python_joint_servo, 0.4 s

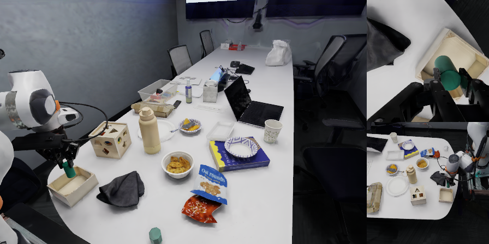R joints 84 -10 -56 -166 -17 160 13, 276 195 184, -4 3 -100, -51 86 5, 29. Camera 27 -412 649, 76 37 -53, 41 -91 -4
arm.servo_j([1.475, -0.169, -0.979, -2.899, -0.292, 2.784, 0.231])
arm.gripper.move(0.029)

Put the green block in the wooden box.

arm.servo_j([1.540, 0.175, -0.676, -2.836, 0.576, 2.957, -0.319])
arm.gripper.move(0.000)
